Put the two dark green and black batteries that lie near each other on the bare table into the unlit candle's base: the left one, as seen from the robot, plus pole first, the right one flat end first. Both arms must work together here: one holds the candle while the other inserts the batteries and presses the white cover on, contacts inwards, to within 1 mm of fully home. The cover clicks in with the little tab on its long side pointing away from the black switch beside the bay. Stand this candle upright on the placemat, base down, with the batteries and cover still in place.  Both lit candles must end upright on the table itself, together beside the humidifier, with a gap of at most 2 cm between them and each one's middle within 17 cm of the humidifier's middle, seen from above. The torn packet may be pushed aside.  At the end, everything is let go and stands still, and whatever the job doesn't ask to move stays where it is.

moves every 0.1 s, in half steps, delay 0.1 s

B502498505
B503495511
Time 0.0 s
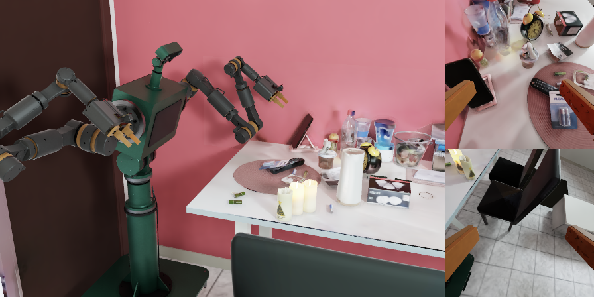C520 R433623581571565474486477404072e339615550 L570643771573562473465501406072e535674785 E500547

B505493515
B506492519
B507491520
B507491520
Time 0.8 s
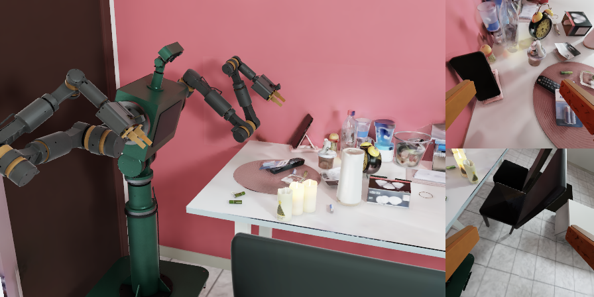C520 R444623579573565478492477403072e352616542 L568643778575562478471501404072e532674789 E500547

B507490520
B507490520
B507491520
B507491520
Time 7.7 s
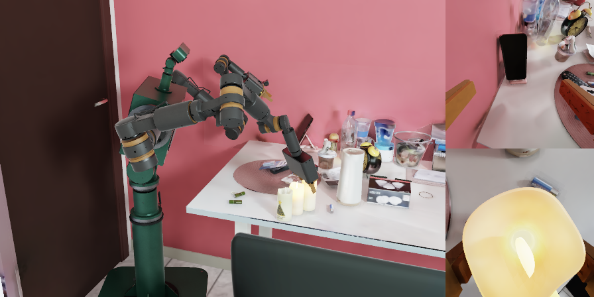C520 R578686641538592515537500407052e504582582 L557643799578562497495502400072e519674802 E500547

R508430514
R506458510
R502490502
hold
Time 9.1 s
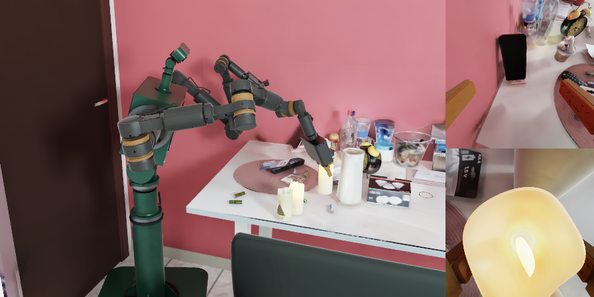C520 R597680662541591508524497403052e513593605 L558643799578562497495502400072e520674801 E500547

R516524565504512502500e512544570
R505516540502508502500e505528542
R501506516e503510516
hold
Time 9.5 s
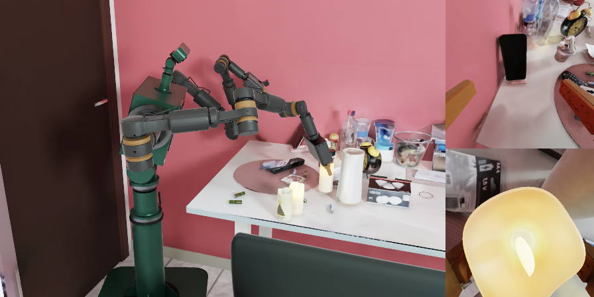C520 R600685674541591507517500402052e516601618 L557643799578562497495502400072e519674801 E500547

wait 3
R500502500
R500504500
R500504500
R500504500
R500506502e494492514
R500506502e494492514
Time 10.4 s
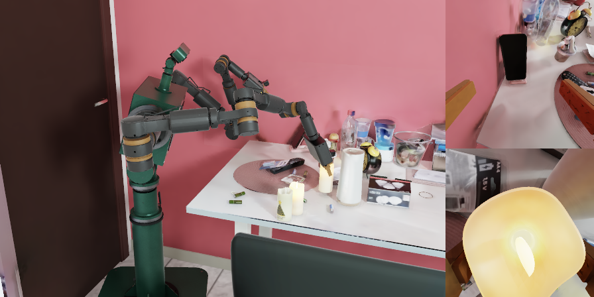C520 R600686674540591507517500401052e516601618 L557643799578562497495502400072e519674801 E500547

R500504500
R500504500
R500504500
R500504500
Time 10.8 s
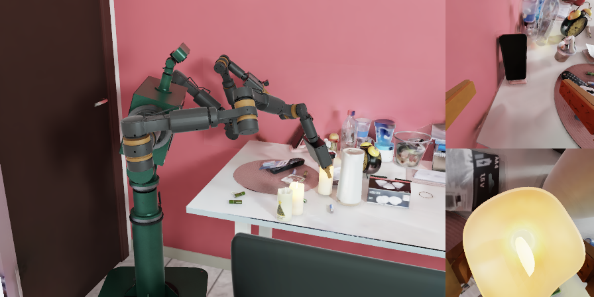C520 R600687674540591507517500401052e516601620 L557643799578562497495502400072e519674801 E500547

R500504500
R500504500
R500506500
R500506500
R500506500e496498510
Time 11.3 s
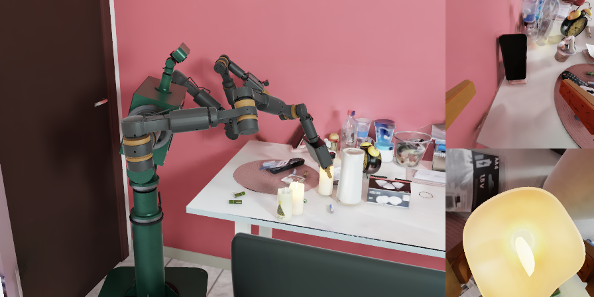C520 R601688674541591507517500401052e516601620 L557643799578562497495502400072e519674801 E500547

R500504502e496496510
R500504500
R500506500
R500504500
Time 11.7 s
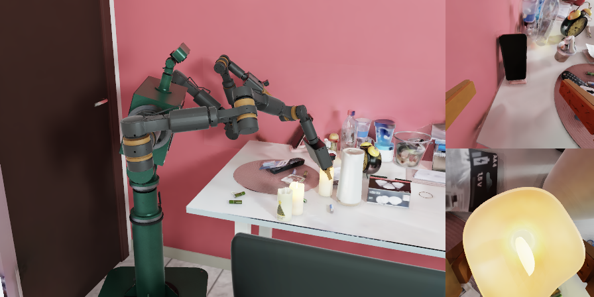C520 R601689674541591507517500401052e516601621 L557643799578562497495502400072e519674801 E500547

R500500500
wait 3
R500500500500500500520
R500500500500500500520
R500500500500500500513
